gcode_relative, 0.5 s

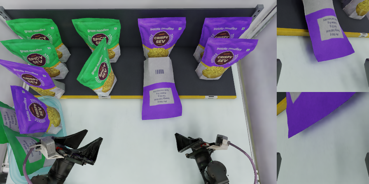R 253 -202 114, 91 24 -33, -8 -70 -71, 86. L 237 156 247, 90 -43 -2, -34 -75 57, 86. Camera 181 -22 902, 32 2 -95, 2 -100 -1

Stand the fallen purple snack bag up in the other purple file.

T1 G91 G1 X27.1 Y17.3 Z4.8 A14.2 B2.3 C-8.8 S85.8
